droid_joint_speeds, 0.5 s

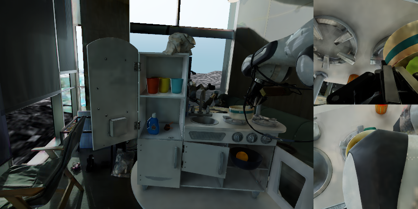R joints 18 23 -58 -94 30 129 -30, 634 -376 96, 37 -17 -91, 33 94 -4, 6. Camera 50 510 318, 87 -44 -23, -45 -89 3

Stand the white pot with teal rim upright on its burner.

[-0.05, 0.03, 0.06, -0.06, 0.14, 0.12, -0.11, 1.00]
